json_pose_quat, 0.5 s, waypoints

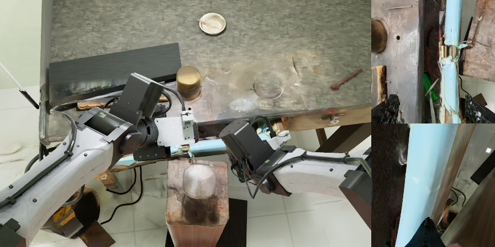R 330 -115 -26, 54 9 -84, -81 -22 -54, 0. L 344 53 88, 32 -34 -88, -94 -1 -34, 59. Camera 25 30 836, 41 -3 -91, -11 -99 -1
{"right": {"position": [0.330, -0.115, -0.026], "rotation": [0.207, -0.758, 0.587, -0.193], "gripper": 0.000}, "left": {"position": [0.344, 0.053, 0.088], "rotation": [0.001, 0.668, -0.705, 0.240], "gripper": 0.059}}

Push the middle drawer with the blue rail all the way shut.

{"right": {"position": [0.308, -0.137, -0.043], "rotation": [0.145, -0.769, 0.592, -0.191], "gripper": 0.001}, "left": {"gripper": 0.060}}
